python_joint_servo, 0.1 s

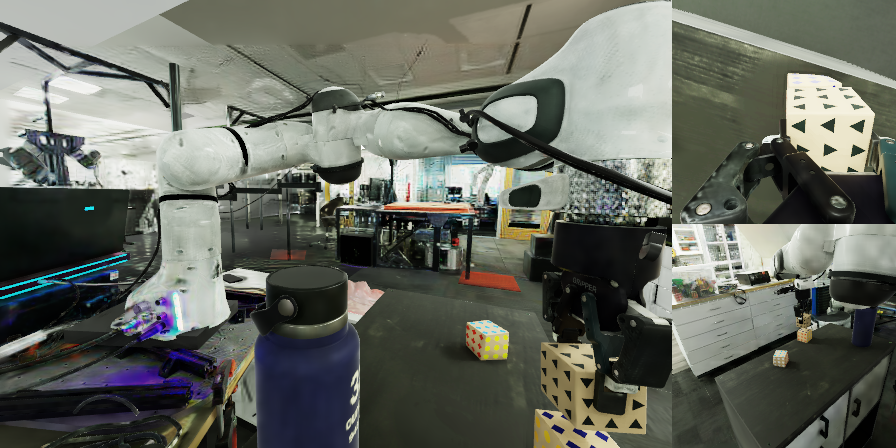R joints -143 -75 97 -101 76 100 125, 580 -261 479, -1 -1 -100, -12 -99 1, 57. Camera 346 -535 669, -8 99 -11, 100 8 0
arm.servo_j([-2.498, -1.306, 1.696, -1.767, 1.324, 1.747, 2.181])
arm.gripper.move(0.057)

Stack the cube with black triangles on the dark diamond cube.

arm.servo_j([-2.503, -1.308, 1.701, -1.768, 1.334, 1.748, 2.179])
arm.gripper.move(0.017)
